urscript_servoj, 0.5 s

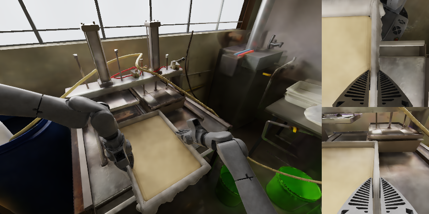R joints -52 -7 -6 -110 -11 -49 32, 620 -86 100, 70 42 -58, 50 -86 -2, 19. L joints -57 60 139 -123 9 0 -50, 392 183 100, 2 -12 -99, -49 86 -11, 20. Base. Camera 54 25 712, 81 0 -59, 0 -100 0
servoj([-0.9073, -0.1219, -0.1106, -1.9148, -0.1837, -0.8514, 0.5549]) # right
rq_move(215) # right
servoj([-0.9971, 1.0487, 2.4270, -2.1433, 0.1612, 0.0071, -0.8786]) # left
rq_move(213) # left
set_base([0.000, 0.000, 0.0000])

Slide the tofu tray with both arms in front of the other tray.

servoj([-0.9056, -0.1363, -0.0927, -1.9140, -0.1847, -0.8458, 0.5568]) # right
rq_move(221) # right
servoj([-0.9939, 1.0365, 2.4131, -2.1565, 0.1453, 0.0204, -0.8759]) # left
rq_move(220) # left
set_base([0.000, 0.000, 0.0006])
